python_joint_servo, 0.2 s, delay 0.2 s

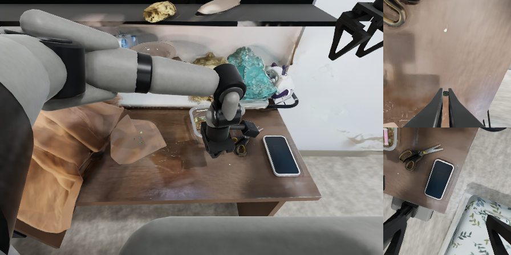R joints -94 57 -62 -83 57 89 -46, 477 -298 339, 13 14 -98, 35 -93 -9, 89. L joints -73 19 -82 -101 61 72 -10, 390 -13 73, 0 -2 -100, -98 -19 1, 6. Torso joints 579. Base. Camera 62 58 527, 69 -1 -72, 0 -100 1
right.servo_j([-1.637, 1.001, -1.088, -1.454, 0.998, 1.549, -0.800])
right.gripper.move(0.089)
left.servo_j([-1.281, 0.337, -1.439, -1.771, 1.070, 1.260, -0.168])
left.gripper.move(0.006)
torso.move(0.579)
base.move(0.000, 0.000, 0.000)

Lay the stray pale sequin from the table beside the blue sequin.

left.servo_j([-1.361, 0.490, -1.519, -1.794, 0.895, 1.130, -0.387])
left.gripper.move(0.003)
base.move(0.000, 0.000, -0.001)
